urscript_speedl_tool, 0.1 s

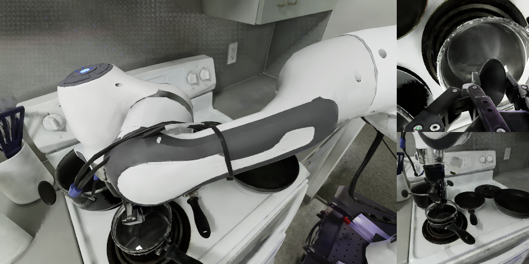R -143 444 232, 0 100 -1, 22 -1 -98, 34. Camera 589, 0 64 76, 100 0 0

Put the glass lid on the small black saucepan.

speedl(in_tool([0.002, 0.000, 0.027, 0.00, 0.00, 0.00]), a=5)
rq_move(254)
